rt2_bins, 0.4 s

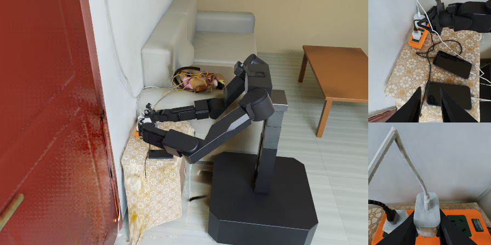R 669 -178 71, 94 -5 -35, -6 -100 0, 27. L 559 85 185, 20 -74 -64, -97 -26 0, 26. Camera 162 1500 1239, 11 -82 -56, -99 -14 0

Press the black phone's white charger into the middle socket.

0 128 129 127 127 128 128 225 128 128 128 128 128 128 187
